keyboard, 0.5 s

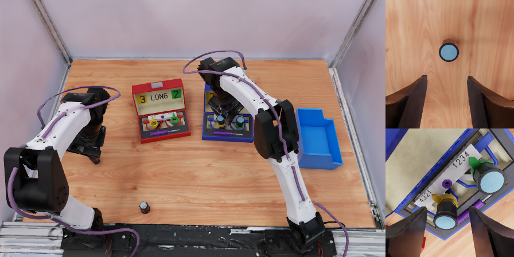R 95 875 594, 29 94 17, 63 -5 -78, 55. L -331 839 445, -43 90 1, 2 0 100, 50. Camera 942, -2 85 53, 100 2 0

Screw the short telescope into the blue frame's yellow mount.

R> d2 r39 s4 k1 q3 j1
